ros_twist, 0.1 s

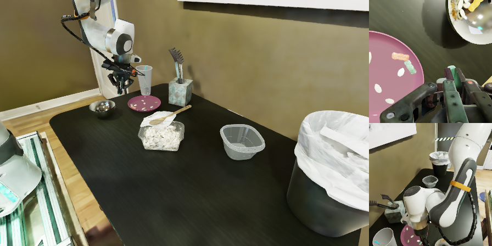R 471 396 98, -14 15 -98, -71 67 21, 8. Camera 137 -496 519, 56 61 -56, 76 -65 5

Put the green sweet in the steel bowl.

twist: {linear: {x: -0.138, y: -0.019, z: -0.021}, angular: {x: -0.14, y: -0.19, z: 0.20}}
gripper: {position: 0.000}
